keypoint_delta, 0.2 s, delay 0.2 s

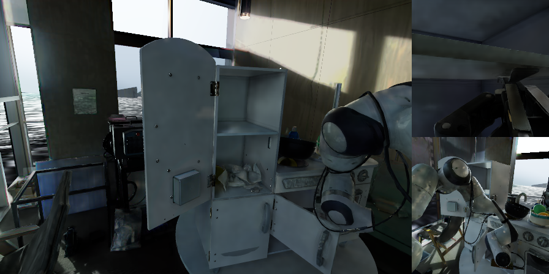R 348 542 807, -63 41 66, -72 0 -69, 9. Camera 746, 1 22 97, 100 -3 0

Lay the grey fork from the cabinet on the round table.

R500495499493498495505498507
